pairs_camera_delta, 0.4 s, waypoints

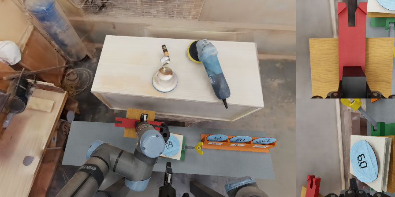R 103 333 776, 15 -62 77, -5 77 63, 0. L -37 134 775, -17 -2 99, -13 99 -1, 32. Camera 1770, -3 -35 -94

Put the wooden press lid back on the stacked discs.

R: position x=+0 y=+0 z=+0 grip=+1 | L: position x=+142 y=+96 z=+57 rotation rx=-19.0 ry=+10.8 rz=-1.9 grip=-32
